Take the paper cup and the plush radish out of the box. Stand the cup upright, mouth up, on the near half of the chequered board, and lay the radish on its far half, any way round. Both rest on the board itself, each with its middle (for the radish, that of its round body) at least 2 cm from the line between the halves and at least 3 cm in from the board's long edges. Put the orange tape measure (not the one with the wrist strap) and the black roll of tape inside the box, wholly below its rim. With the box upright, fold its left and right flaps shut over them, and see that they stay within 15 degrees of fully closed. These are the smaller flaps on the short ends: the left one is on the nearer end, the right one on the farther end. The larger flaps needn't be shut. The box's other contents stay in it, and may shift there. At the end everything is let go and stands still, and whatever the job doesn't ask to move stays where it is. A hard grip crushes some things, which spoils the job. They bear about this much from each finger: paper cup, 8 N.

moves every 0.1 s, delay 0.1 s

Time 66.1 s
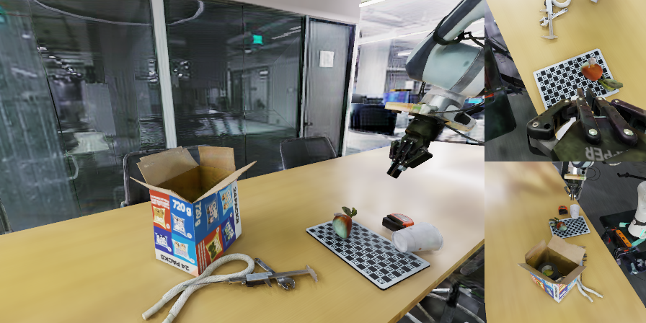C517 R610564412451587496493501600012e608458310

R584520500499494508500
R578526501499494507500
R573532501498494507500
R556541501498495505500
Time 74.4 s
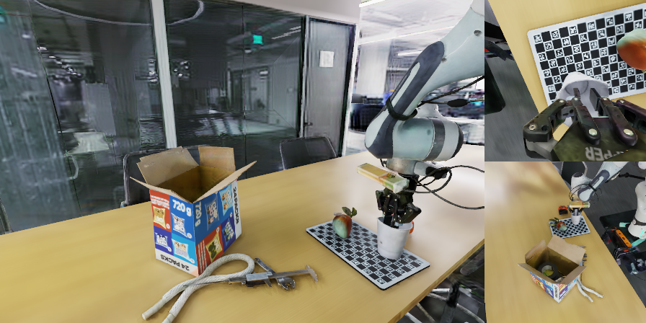C517 R604600405494600499480500598024e598460313

R502452502499506502500
R505450505499510503500
R512461511499518503500
R517473517498524503500
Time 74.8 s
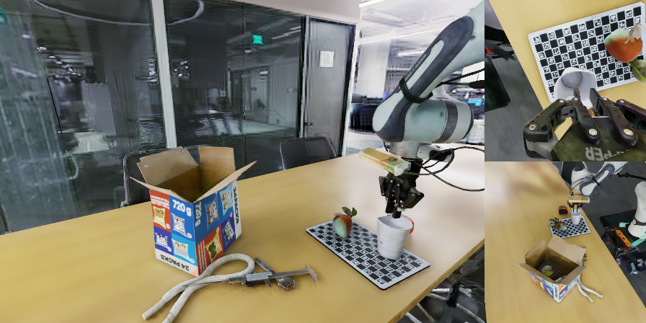C517 R606587407493600502489497599024e602457307

R524489523498531502540
R528501529497536502540
R530509534497540502540
R532514538497542502540
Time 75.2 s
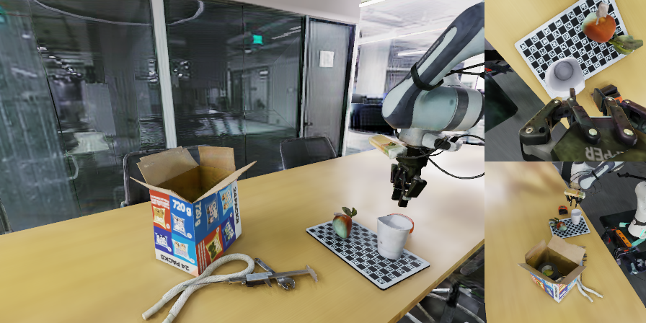C517 R613583412491599505523497597045e603457308

R532516541497543502540
R532516543498543501533
R531516542498541501524
R529516541499539501514
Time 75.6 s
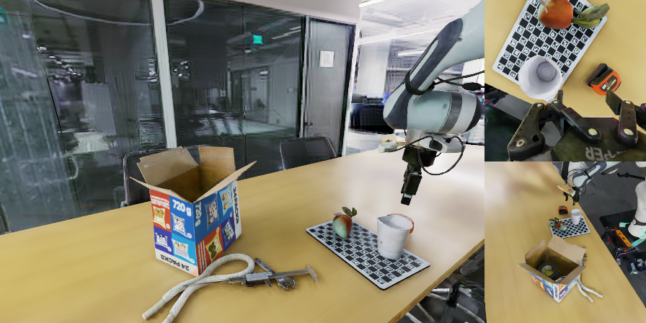C517 R623586421492599508562498578082e599461317

R526515538499534502505
R523514535499530502500
R519513531499525502500
R516512527499521502500
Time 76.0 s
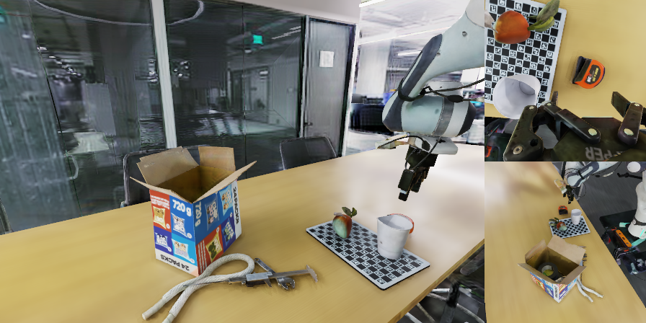C517 R631589429495599511584498554088e596465324

R510510522499516502500
R507509518499512502500
R502508514498507502500
R500507511498504503500
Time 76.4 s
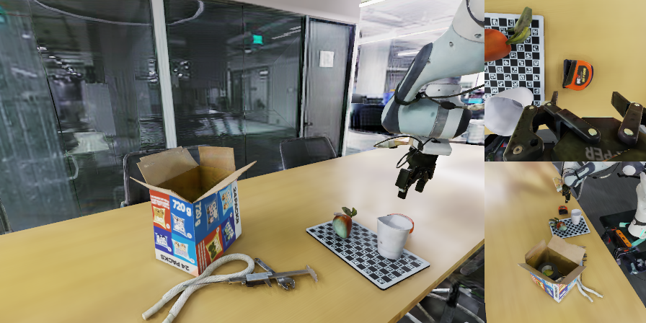C517 R634590432498599512591497542088e595468328

R498506509498502503500
R497506508498501503500
R497506507499500503500
R496506506498500503500
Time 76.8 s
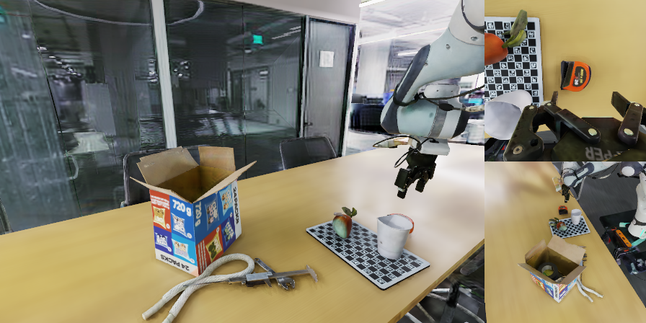C517 R634590433497599512592497540088e595469329

R497506506
R498505505
R498503504
R499502502
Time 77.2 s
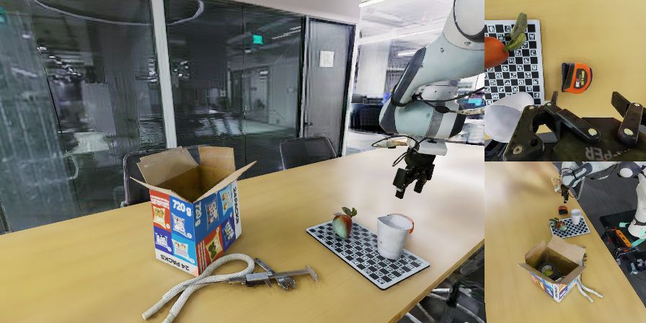C517 R634592435496599510592500540088e594471331

hold
R499499499
R499498498
R499498498
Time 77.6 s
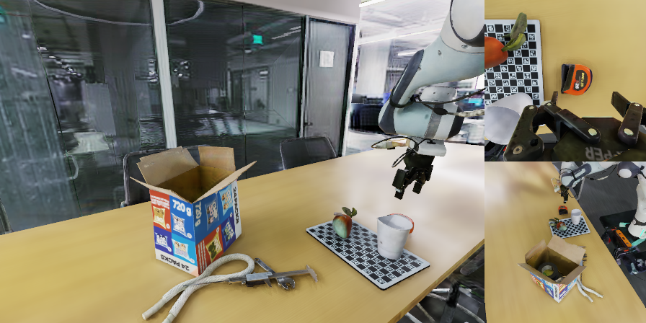C517 R634592435496599510591500541088e594471332

R498498498
R498498498
R498498498
R499498498
R499498498
R499498498
R499499498
R499500497
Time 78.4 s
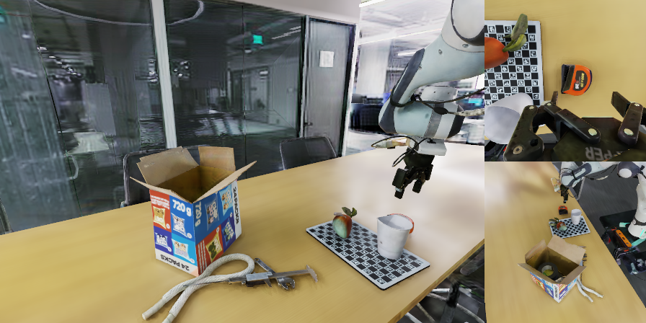C517 R634591435495599511591500541088e594471332

R499501497
R500501497
R500501498
hold
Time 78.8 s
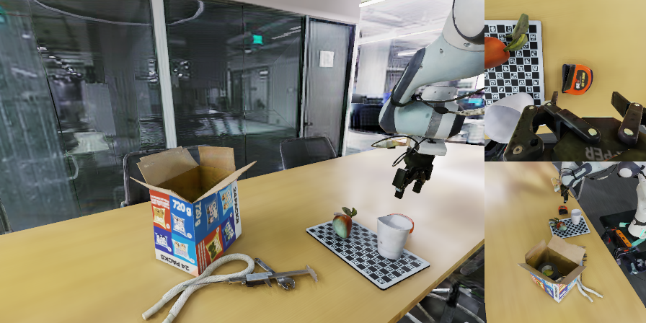C517 R634592435495599511591500541088e594471331

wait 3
R501507501
R501513502
R501529505
R503542509
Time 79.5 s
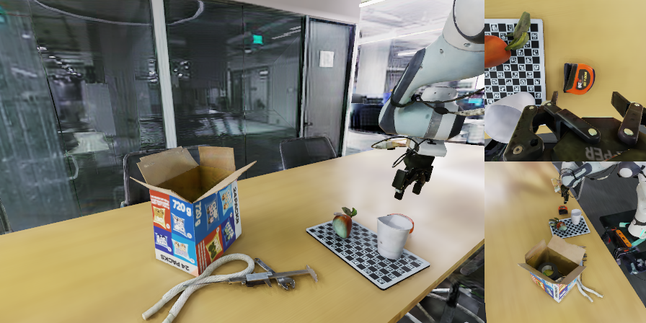C517 R632593434494599510591502541088e594472333

R506551511501501499500
R509554512501502498500
R510550512501501497500
R509544513501501497500
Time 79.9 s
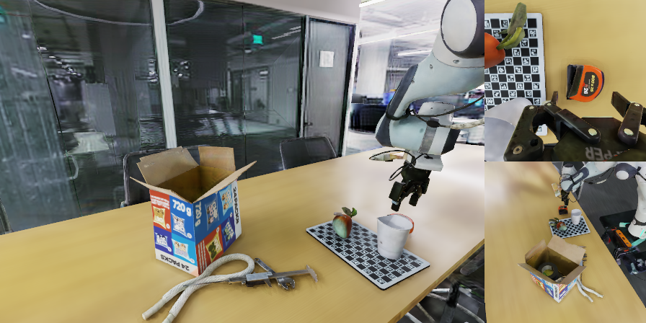C517 R632606434493599510592503540088e594476337

R508539514502501498500
R507536514
R508532513
R509528512
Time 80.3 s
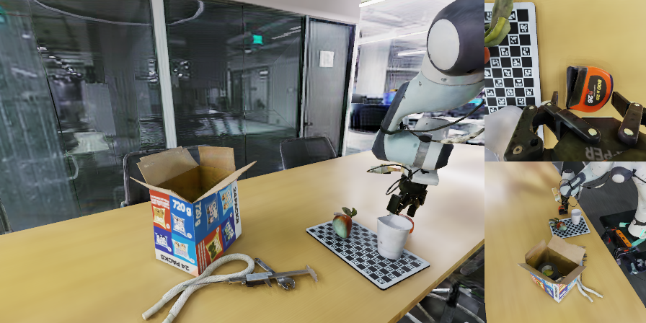C517 R632615434494599510592502540088e594480341

R507522510
R504520508
R503518507
R502518506
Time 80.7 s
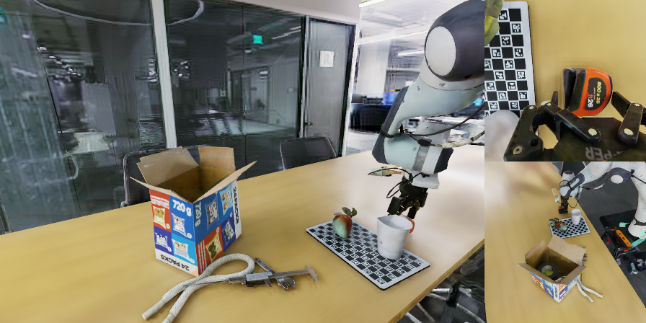C517 R633616435494599511592501539088e595482343

R502518506500500498460
R504515506500500498460
R505508506500500498460
R504505503500500499460
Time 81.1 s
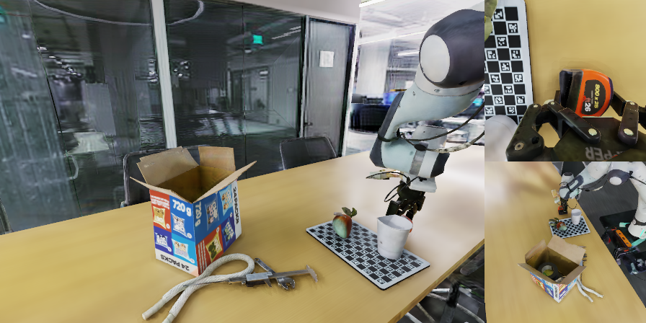C517 R633619437494599512592501539080e594484345

R504505501499500499460
R503505499499500499460
R500500500500500500490
hold
R500499499
hold
R500492499
R500485499
R500467499
R500449499
R500422499
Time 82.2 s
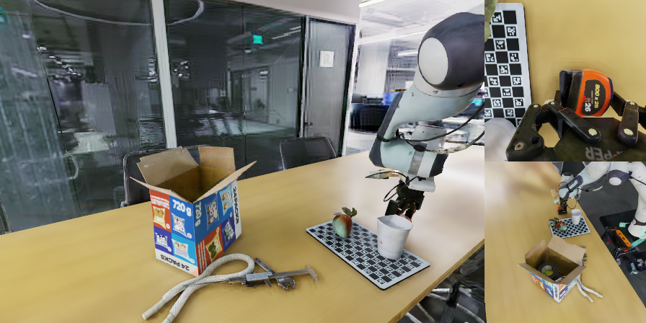C517 R634618438495599512592499540080e594483343

R497399496
R495384493
R493378489499502503490
R487385485499501503490
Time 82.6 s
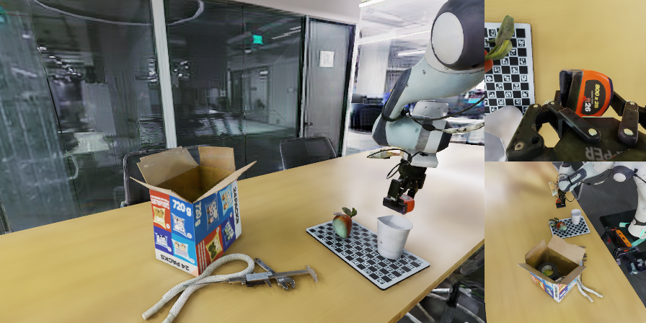C517 R634593441497599513591498542080e595475336

R482395482499501503490
R467413480499498502490
R453427479498496502490
R436442478498493501490
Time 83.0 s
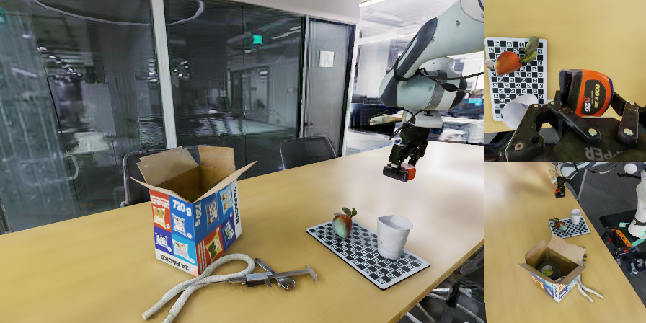C517 R627568441495599513589499545080e597465324

R424452477498491500490
R418458477499490500490
R416461475499489500490
R417462474499489501490
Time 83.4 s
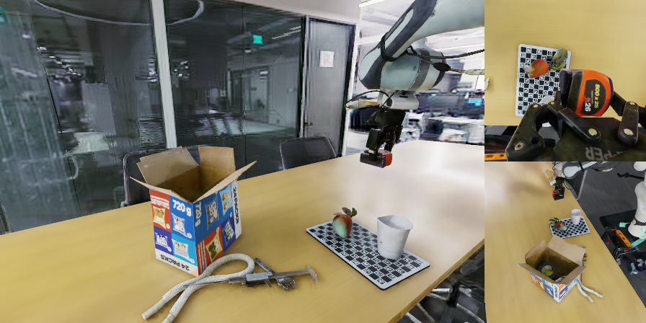C517 R602558440494599513583498556080e595461317

R420461473499489501490
R423460474499489500490
R425458476499489500490
R425457479499489499490
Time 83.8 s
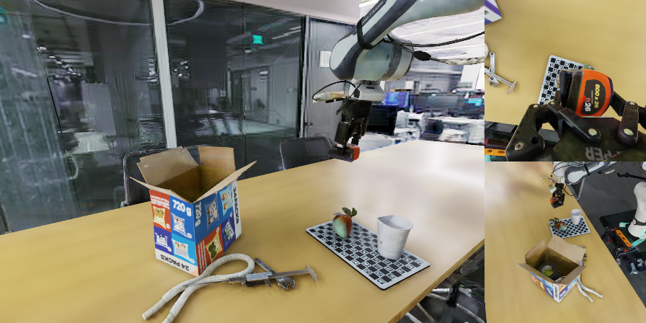C517 R574552436491599511574499567080e592460312

R426457481499489499490
R427457483499489498490
R428458485500490497490
R428462488500490497490
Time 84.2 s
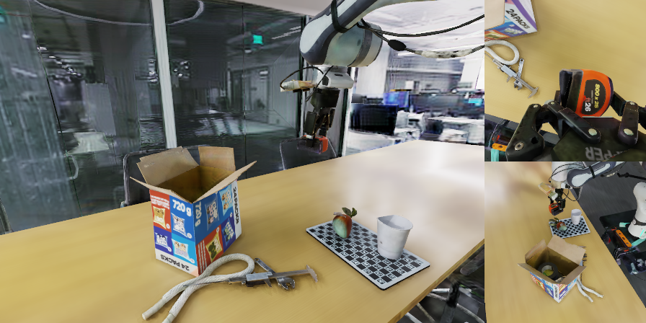C517 R548543432488599510563500578080e588460311

R427466490501490497490
R425471492502490497490
R423474493502490497490
R422478494502490498490
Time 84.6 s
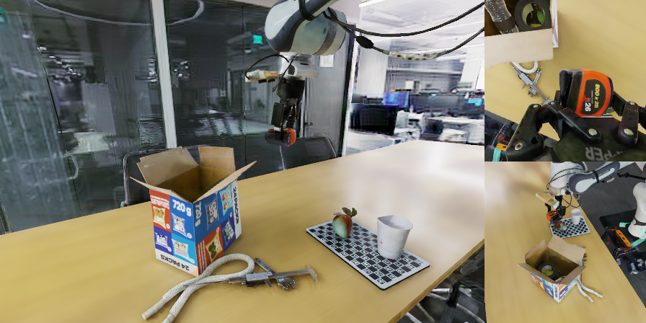C517 R522537429488599510550498586080e580463313

R420480494502490499490
R420482495503490500490
R419483495504489500490
R422485496504489500490
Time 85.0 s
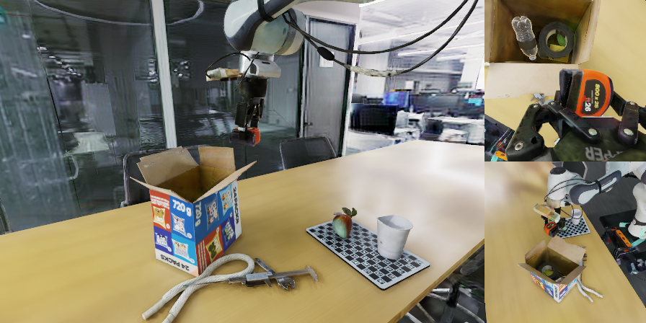C517 R496537426485598511539495592080e570470317

R424487496504489500490
R436497498502490499490
R446507500501492498490
R463521502499494496490
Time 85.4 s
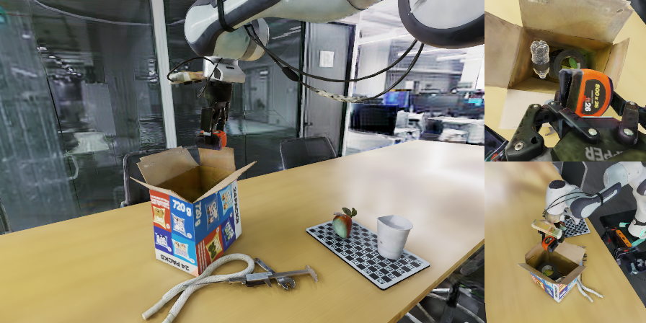C517 R473540424483598511528494596080e560480323

R476530503498496495490
R489529504497498495490
R497524504497500496490
R502511503498501497490
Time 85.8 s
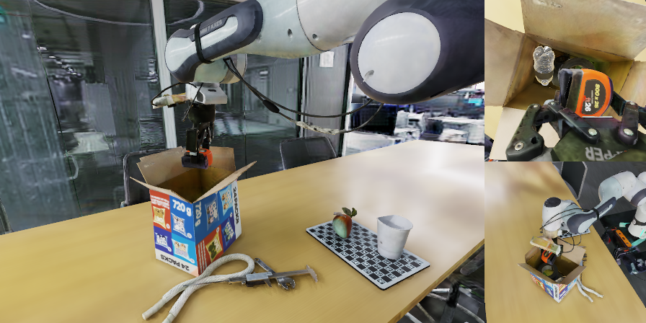C517 R466556424488599507524496597080e553490327

R504500501
R504488499
R503480497
R503477497
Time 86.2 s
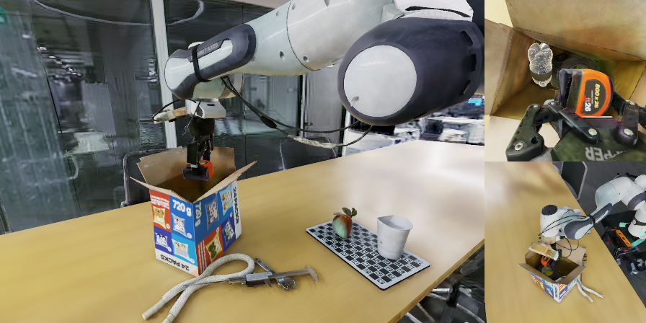C517 R467561425489599506524497597080e551495329

R503477497
R504478497
R505479497
R505481497
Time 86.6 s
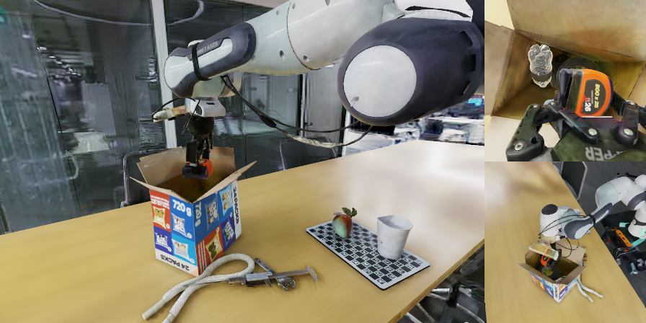C517 R466559425489599506524497597080e552494329

R506485497
R505491497
R504497498
R503502499
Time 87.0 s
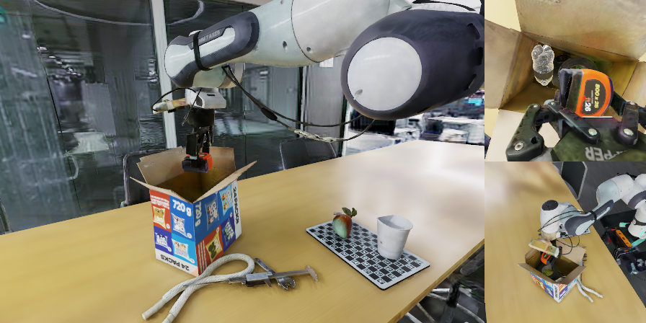C517 R467554425488599506523497597080e552493329

R503504500
R503505500
R502504500
R501502501
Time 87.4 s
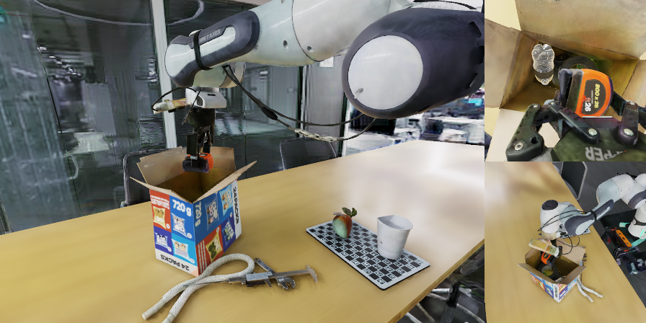C517 R467556424489599505524498597080e552493329

hold
hold
hold
hold
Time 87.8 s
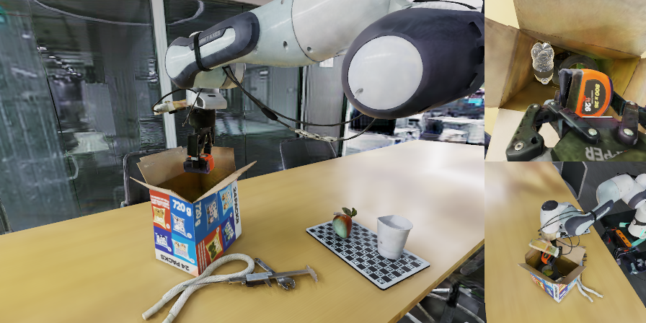C517 R468556424489599505525497597080e552493329

hold
hold
hold
hold
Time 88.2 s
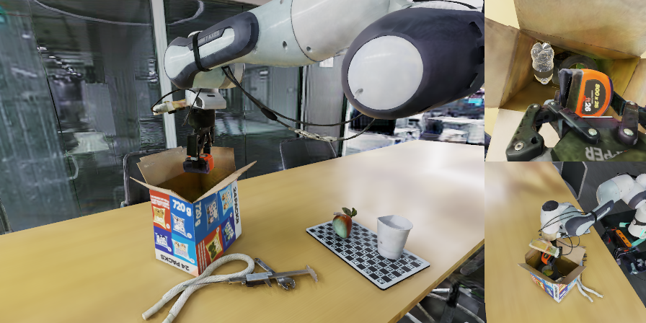C517 R467556425490599506525497597080e552493329

hold
hold
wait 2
R500507499
R500514500
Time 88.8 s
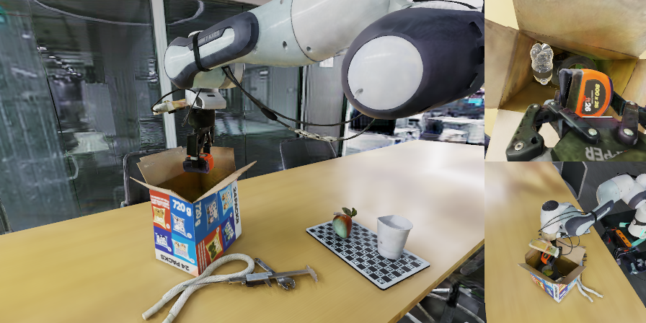C517 R467556425489599506525496597080e552493329

R500530499499499499490
R500543499
R499552499
R497558500498498499490
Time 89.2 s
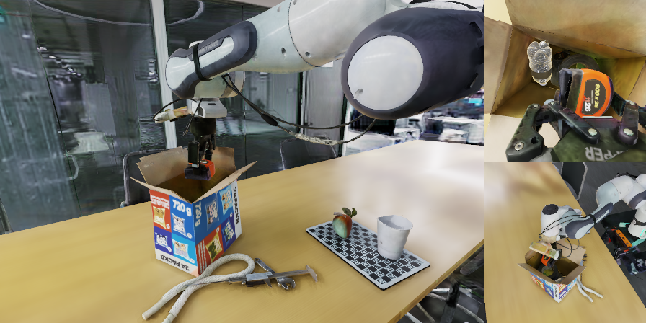C517 R468565425490599506526496597080e551494329

R496553500
R495546500
R494537501
R495531501
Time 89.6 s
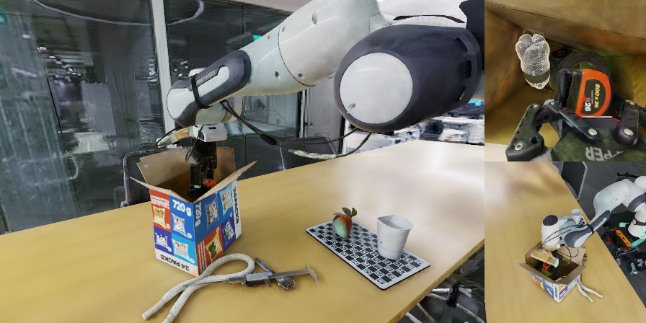C517 R468579425492600505526497597080e550497329

R495525501
R495522500499498501490
R495515500499498502490
R494510500499498502490
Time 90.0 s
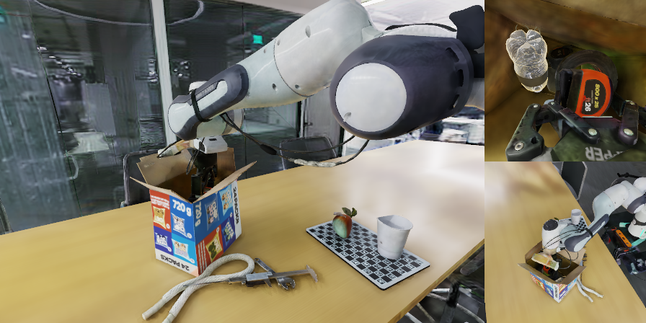C517 R469585425493600506526496597080e549498330

R494506500499498502514
R494504500499498502508
R494504499499498502508
R495505499498498501500
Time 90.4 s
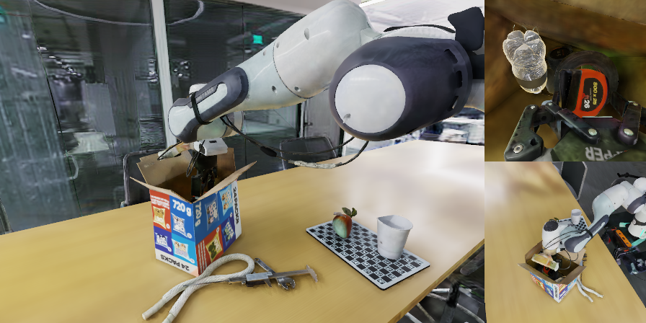C517 R468585425492599506526496597088e549498330

R496506498498498501500
R497506499498498501500
R498505500
R499505501
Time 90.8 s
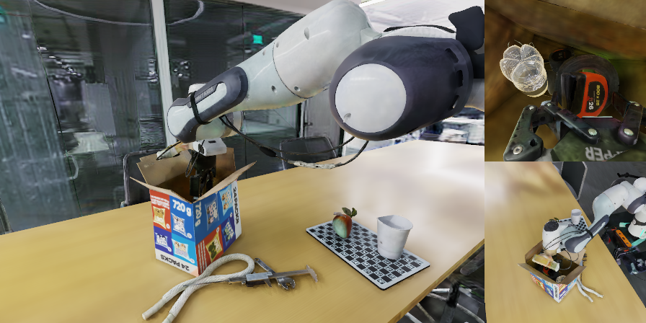C517 R467586424491599506524497597088e549499330

R500504502
R500503502
hold
hold
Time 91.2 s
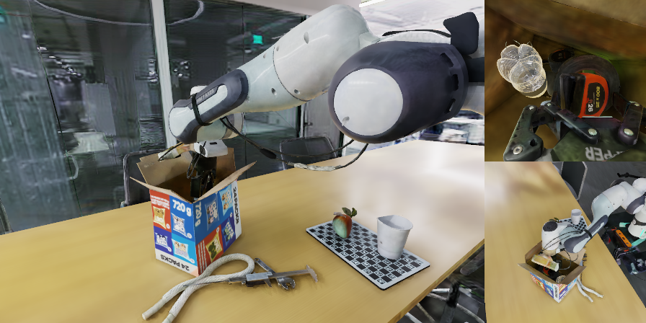C517 R467587425491599505524497597088e549500331

R500499498
R500498498
R501499498
hold
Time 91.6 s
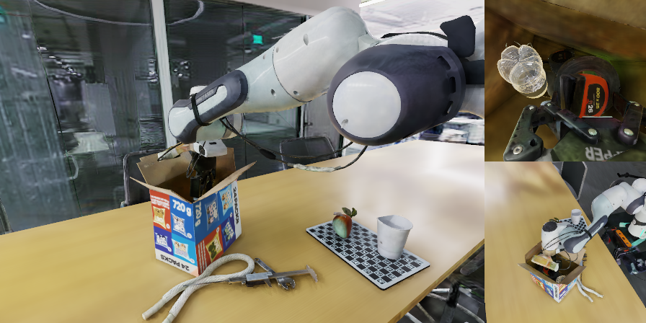C517 R467587425491599505524498597088e549500331

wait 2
R501493499
R501486499
R501468499
R501453500
R503435500502501501460
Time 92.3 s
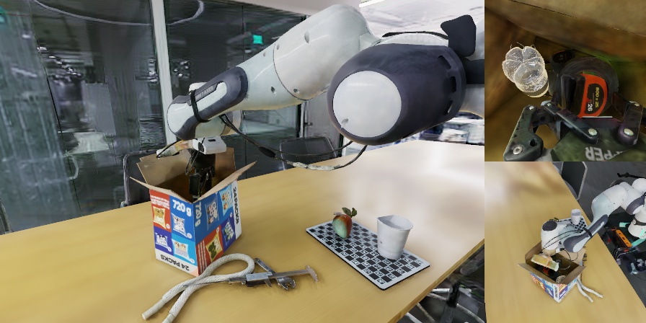C517 R466582425491599504523498597088e549499330

R504423501503501502460
R506417501505502503460
R508415501506502503460
R513423506506503502460
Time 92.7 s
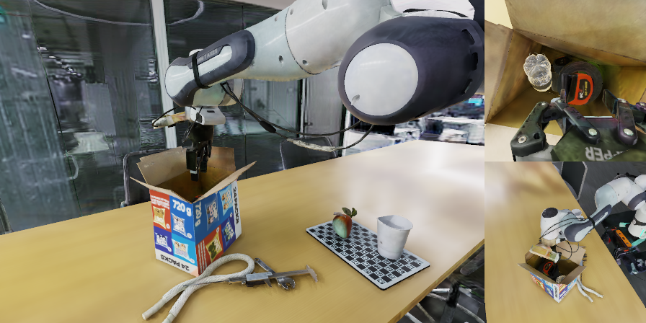C517 R465558425485599507522497597055e552493329

R518431511506503502460
R526448525506505502460
R534463538507507503465
R542480549506508503475
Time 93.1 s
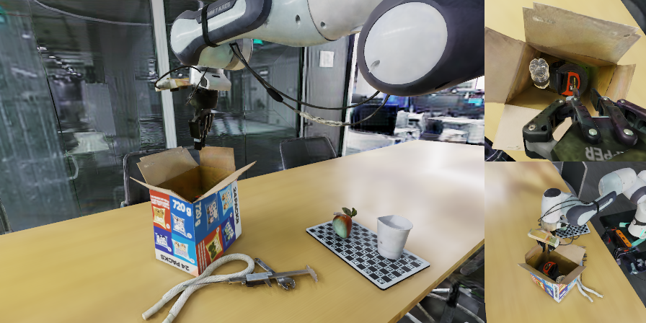C517 R469539430480597512525493597016e557487328

R545492556506509504485
R539503554505507504495
R532511549504506504500
R520525536502504502500
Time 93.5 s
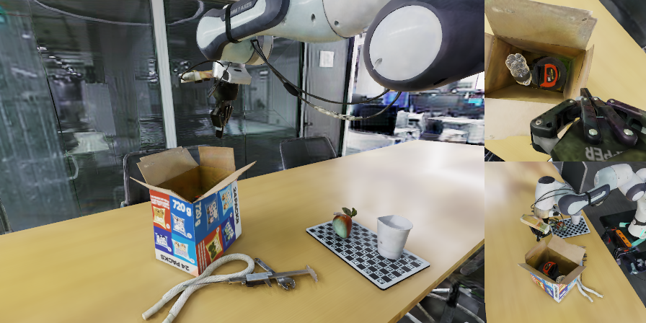C517 R483538444478596516533492594000e561487332

R509536526501503501500
R498536513500501499500
R491532504500500499500
R482518491499499498500
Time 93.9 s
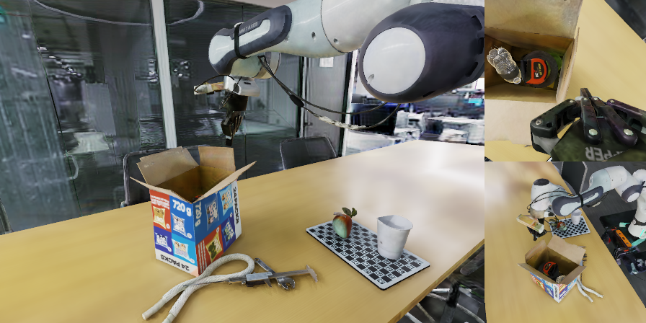C517 R487548448480597514535494594000e562490335

R476506481499497498500
R472504473498496497500
R472508467497496496500
R477516471497497495500
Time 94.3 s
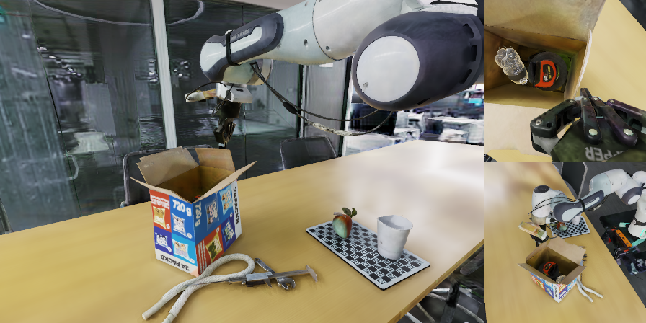C517 R479551441480598509530497595000e559492335

R483522477497498495500
R489526483498499495500
R492528487498500495500
R495524490499500495500
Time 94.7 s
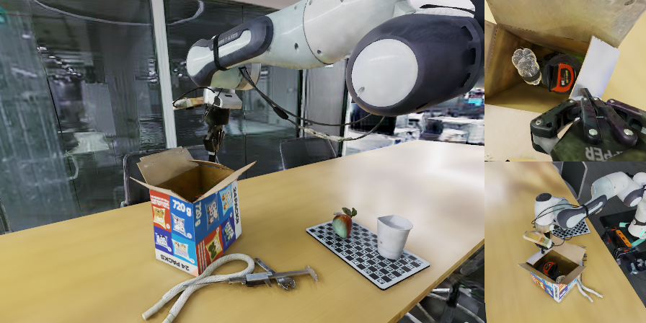C517 R473557433483598504525500597000e556494333

R497520492499501495500
R499512496500501496500
R501506499501502497500
R502501501502502497500
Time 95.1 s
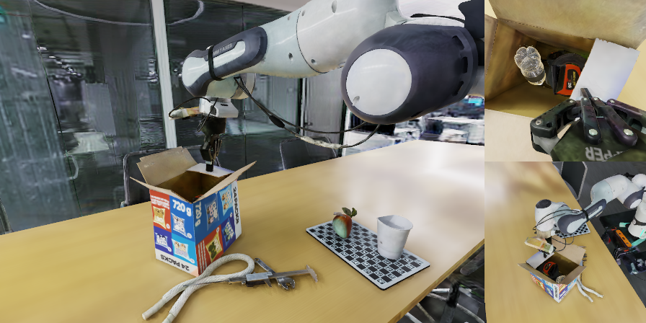C517 R472562431484599502524502597000e555495334

R502500502502502497500
R502500502502502497500
R502500502502502497500
R501500502502502498500
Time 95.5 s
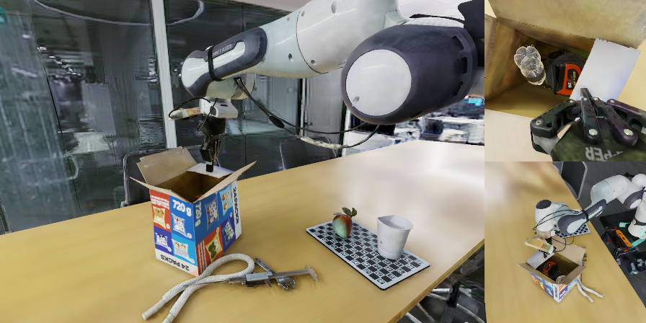C517 R472562431485599502525501597000e555495333

hold
hold
hold
hold
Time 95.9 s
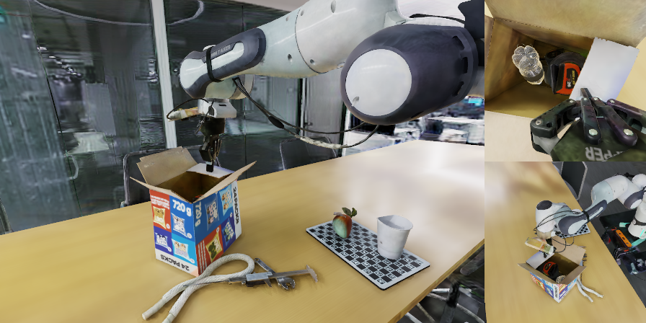C517 R472562431487599503526500597000e554495333

hold
R500493501
R500487501501500501500
R499471498503499502500
R498458494503499503500
R494452481503497503500
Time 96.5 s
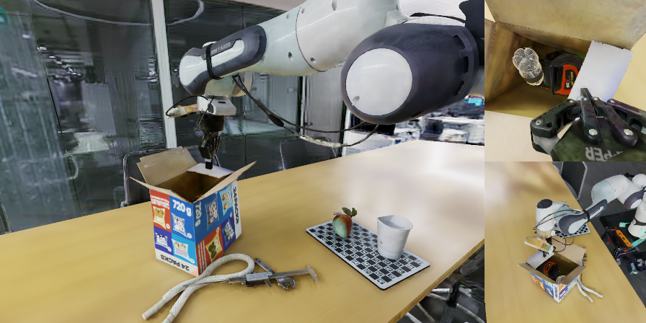C517 R471557432485599506526498597000e555494332

R490451469503496503500
R483465449501493501500
R479480432499491499500
R475493420497489498500
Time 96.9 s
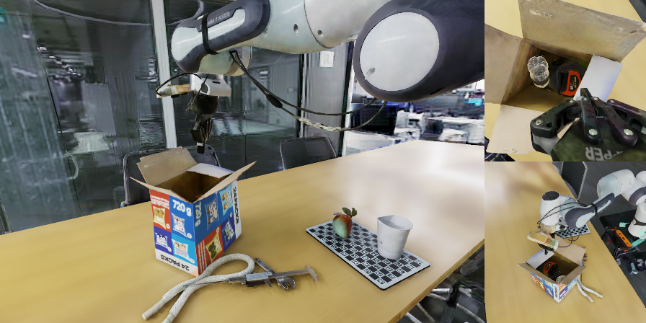C517 R465544423483598508520495598000e555487326

R472500414497488498500
R472502413497487498500
R474502414497487498500
R477501420498488499500
